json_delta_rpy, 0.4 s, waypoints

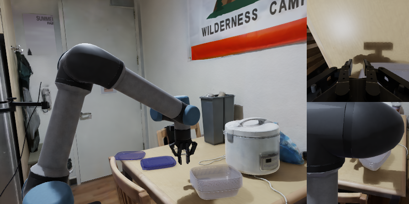R 566 195 122, 0 0 -100, 94 -35 0, 26. Camera 19 -583 507, 46 88 -11, 88 -47 -6

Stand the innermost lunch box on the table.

{"arm": {"position": {"x": -21.6, "y": -96.3, "z": 30.2}, "rotation": {"roll": 0.0, "pitch": 0.0, "yaw": -1.5}}}
